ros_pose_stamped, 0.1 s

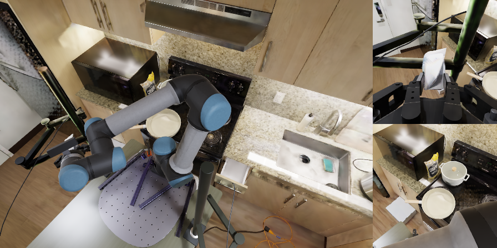R -259 266 714, 38 72 -58, 88 -47 1, 31. Camera -435 -337 1446, 55 27 -79, 44 -90 0
pose: {position: {x: -0.2589, y: 0.2660, z: 0.7143}, orientation: {x: -0.759, y: -0.460, z: -0.396, w: 0.235}}
gripper: {position: 0.0307}

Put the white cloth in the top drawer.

pose: {position: {x: -0.2592, y: 0.2648, z: 0.7193}, orientation: {x: -0.760, y: -0.457, z: -0.395, w: 0.241}}
gripper: {position: 0.0000}
